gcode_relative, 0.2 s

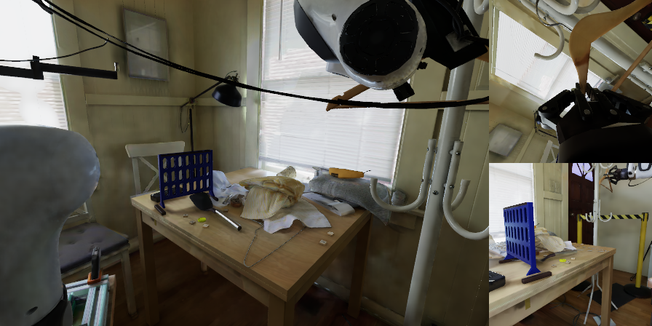R 682 -13 523, 84 53 4, 31 -43 -85, 20. Camera 168 -375 443, 41 88 -23, 91 -42 1

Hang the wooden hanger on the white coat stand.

G91 G1 X11.7 Y-10.3 Z-1.4 A0.0 B0.0 C0.0 S0.3
